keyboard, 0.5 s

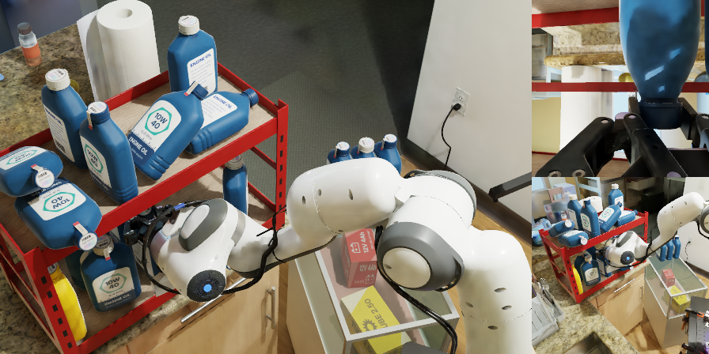R -260 1095 957, -46 36 81, -87 0 -50, 39. Camera 1315, 0 72 70, 100 0 0

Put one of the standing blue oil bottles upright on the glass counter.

> d33 r55 s40 i6 e2 j3 x38
